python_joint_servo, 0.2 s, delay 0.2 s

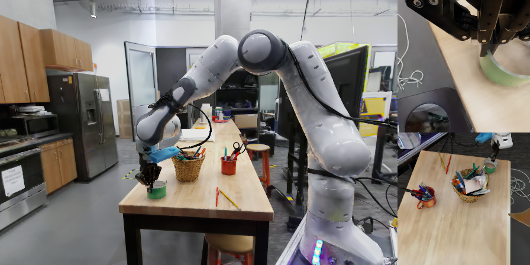R joints 20 22 -2 -112 2 136 7, 587 184 44, -1 0 -100, 16 -99 0, 6. Camera -57 654 419, 62 -76 -18, -77 -63 -1
arm.servo_j([0.342, 0.390, -0.043, -1.957, 0.032, 2.369, 0.118])
arm.gripper.move(0.006)

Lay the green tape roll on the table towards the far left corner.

arm.servo_j([0.348, 0.381, -0.048, -1.984, 0.029, 2.401, 0.126])
arm.gripper.move(0.000)
